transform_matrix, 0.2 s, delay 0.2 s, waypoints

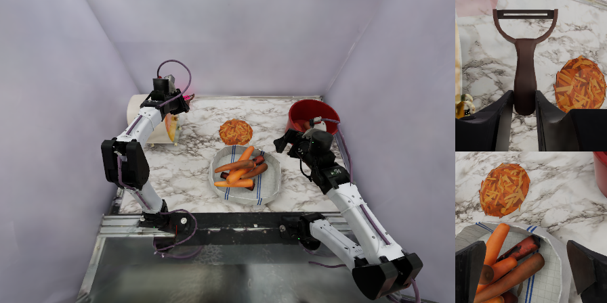R 301 -197 230, 87 26 -41, 11 -93 -36, 90. L 492 263 194, 78 -17 -60, 10 -91 39, 24. Camera -110 16 853, 49 3 -87, 7 -100 0
right matrix: 0.475 0.107 0.873 0.301 -0.269 -0.927 0.260 -0.197 0.838 -0.358 -0.412 0.230; gripper: 0.090
left matrix: 0.612 0.103 0.784 0.492 0.369 -0.914 -0.169 0.263 0.699 0.392 -0.598 0.194; gripper: 0.024

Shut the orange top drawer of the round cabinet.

right matrix: 0.475 0.107 0.874 0.301 -0.269 -0.927 0.260 -0.197 0.838 -0.358 -0.411 0.230
left matrix: 0.552 0.104 0.827 0.493 0.365 -0.922 -0.127 0.279 0.750 0.372 -0.547 0.209; gripper: 0.000
